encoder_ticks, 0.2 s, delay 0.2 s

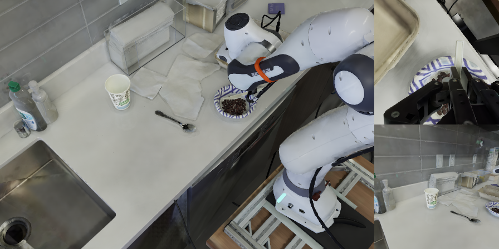R joints -12 -23 -3 -161 -21 133 -52, 313 -127 90, -14 -23 -96, -80 60 -3, 10. Camera -125 633 1177, 38 -39 -84, -71 -70 0
1914,1789,2020,213,1810,3558,1457,10

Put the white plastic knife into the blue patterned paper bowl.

1919,1791,2017,216,1812,3552,1456,0
